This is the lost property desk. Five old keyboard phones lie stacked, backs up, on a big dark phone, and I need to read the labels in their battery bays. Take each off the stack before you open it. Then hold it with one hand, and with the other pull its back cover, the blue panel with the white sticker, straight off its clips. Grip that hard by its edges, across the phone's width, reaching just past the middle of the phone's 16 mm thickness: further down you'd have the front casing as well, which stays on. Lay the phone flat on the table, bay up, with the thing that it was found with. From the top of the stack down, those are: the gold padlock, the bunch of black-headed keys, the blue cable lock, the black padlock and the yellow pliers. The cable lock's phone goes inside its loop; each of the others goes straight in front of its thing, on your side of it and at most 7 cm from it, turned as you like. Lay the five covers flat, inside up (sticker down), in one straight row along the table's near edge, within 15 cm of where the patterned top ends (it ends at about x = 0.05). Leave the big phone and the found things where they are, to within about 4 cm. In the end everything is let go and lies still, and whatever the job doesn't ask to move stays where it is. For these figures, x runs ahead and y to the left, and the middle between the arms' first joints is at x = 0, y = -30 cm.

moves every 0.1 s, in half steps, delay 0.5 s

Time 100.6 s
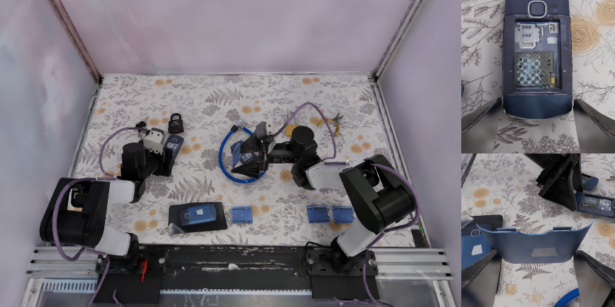C560 R496692359400498500499504600058 L438730382533547582593501463057

L504502497
hold
L501492498503502499529
L501484498505502498529
L500462500513500497527
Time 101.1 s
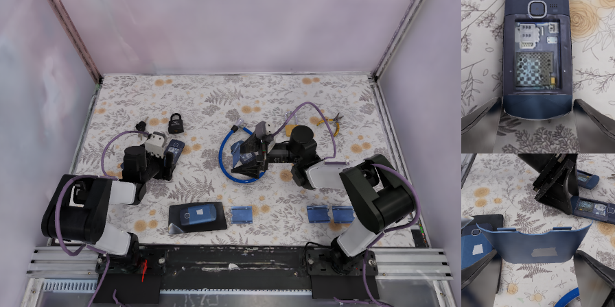C560 R496693359400499500499505600058 L438734380533549580593500462057

L498444499519500498500
L512422495526506493500
L523416489528514489500
L557412471525534481500
L587406457523552473500
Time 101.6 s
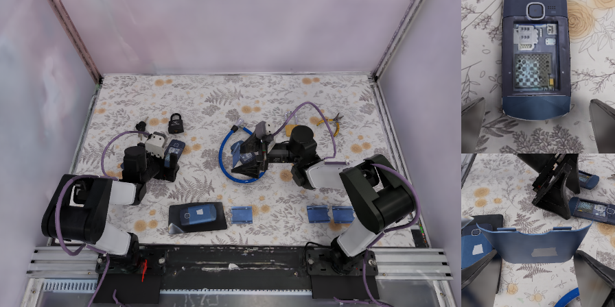C560 R496693359400499500499505600058 L439733380534548581592499461083

L614398443522570471500
L626398434518580469500
L632396430517586471500
L635384432519590471500
L634370436523590476500
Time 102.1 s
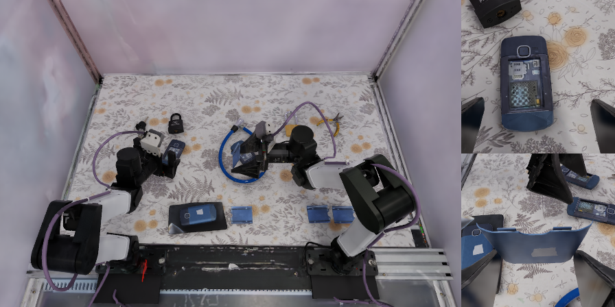C560 R496693359400499500499505600058 L444717379544530585588502453084

L630370434524590479500
L613394441519580485500
L598418449512568490500
L582454467502550496500
L573478481496536500500
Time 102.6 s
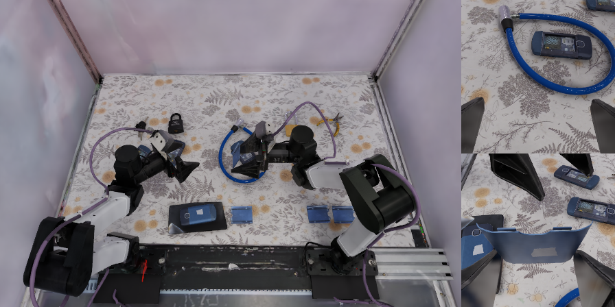C560 R496693359400499500499505600058 L467699369583508556556498417084

L565496491492526503500
L562504498489520504500
L550502503489514504500
L542500506492510503500
L525498508492504503500
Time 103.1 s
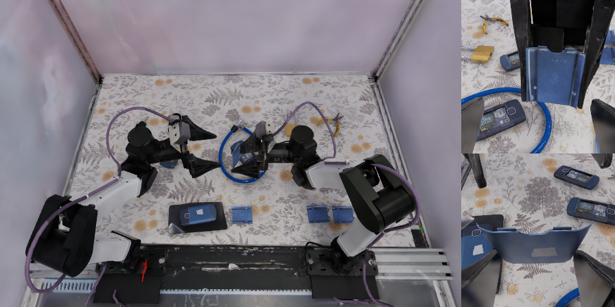C560 R496693359400499500499505600058 L489681361599495512512507401084

L516498508495502502500
L507498508495500502500
L504498509495498502500
L504498509495498502500
L503496508495498502500
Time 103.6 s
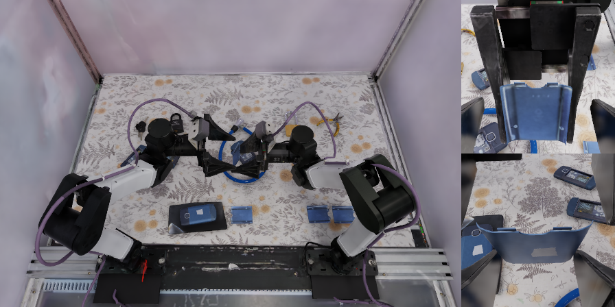C560 R496692359400499500499505600058 L500682359600497498498504400084

L503496508495498502500
L503498508494498504500
L502506505492498503500
L499510502492498503500
L498510499494498504500
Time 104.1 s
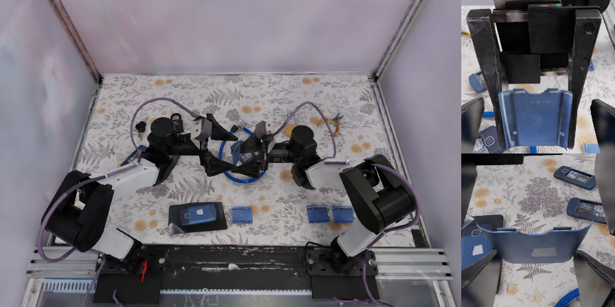C560 R496692359400499500499505600058 L502682359600497497497504400084

L498508499
L498504499
hold
hold
L500496500
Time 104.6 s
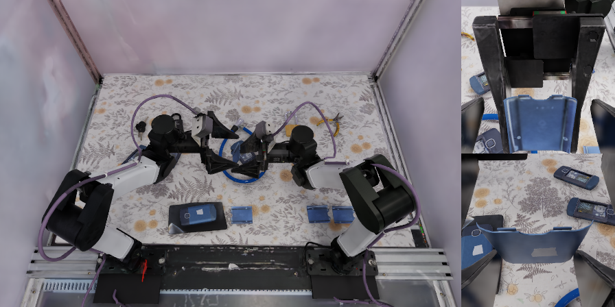C560 R496692359400498500499505600058 L502681360600497497497503400084

L500496500
L500496500
L499496502
L498496499
L498496499
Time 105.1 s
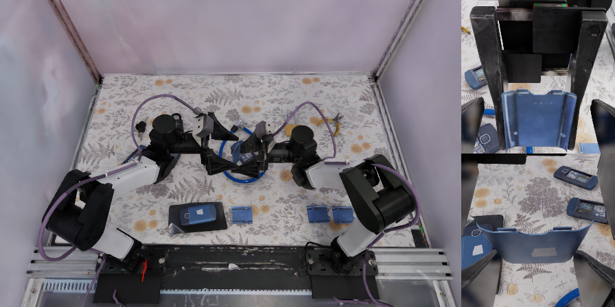C560 R496692359400498500499505600058 L502682360600498497497500400084

L498496499
hold
hold
hold
hold
L498504499501500498500
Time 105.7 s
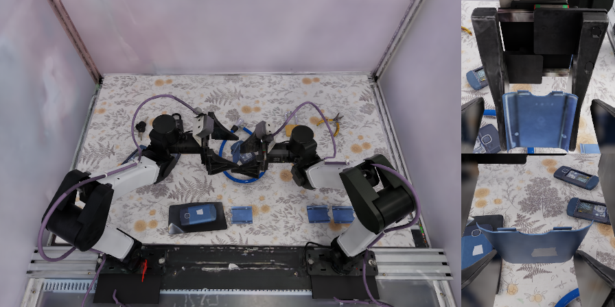C560 R496692359400498500499505600058 L502682360600498497497500400084

L496508498504502497500
L495508497
L496506498
L498504499
L500504500
L500506500
L500506500
L500508500
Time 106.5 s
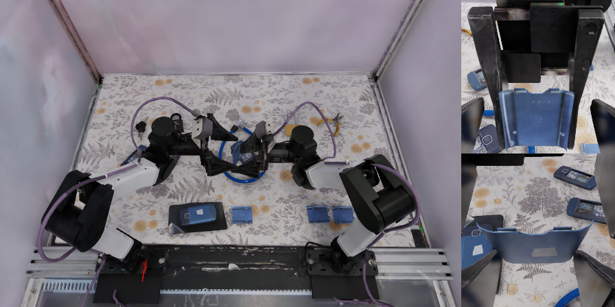C560 R496692359400498500499505600058 L502682359600497497497502400084

L500508500
L499508502
L499508502
L499506502
L499502502
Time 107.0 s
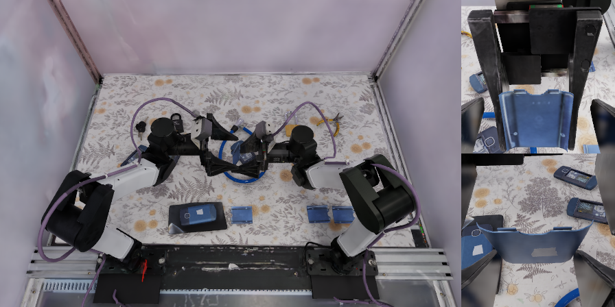C560 R496692359400498500499505600058 L502682359600496497497504400084

hold
hold
hold
hold
hold
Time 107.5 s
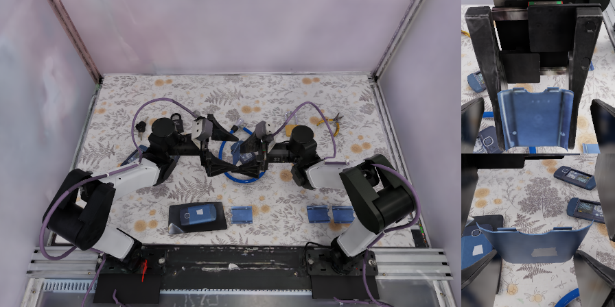C560 R496692359400498500499505600058 L502683359600497496496504400084

L499500502502498501460
L499500502502500501460
L499500502502500501460
L500500500500500500460
L500500500500500500460
L500500500500500500460
R503500499500500500528
R504500500500500500528
